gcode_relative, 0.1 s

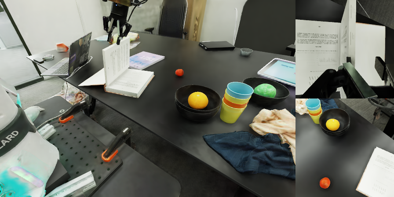R 497 289 222, -36 9 -93, -35 91 23, 45. Camera 57 -314 405, 60 54 -59, 65 -76 -2

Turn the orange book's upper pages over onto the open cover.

G91 G1 X-4.9 Y12.8 Z-1.0 A0.0 B0.0 C0.0 S44.4
